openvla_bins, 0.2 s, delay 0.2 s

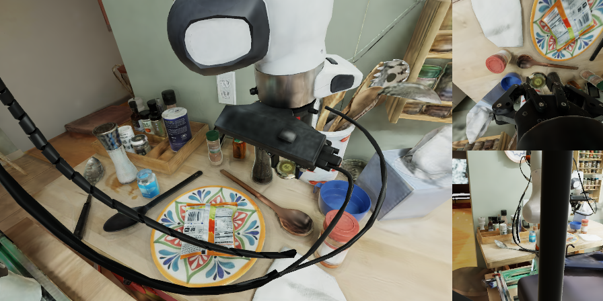R 122 34 419, 19 70 69, -75 -35 56, 48. Camera 449, -8 -81 -59

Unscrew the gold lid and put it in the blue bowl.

160 143 144 135 150 144 23
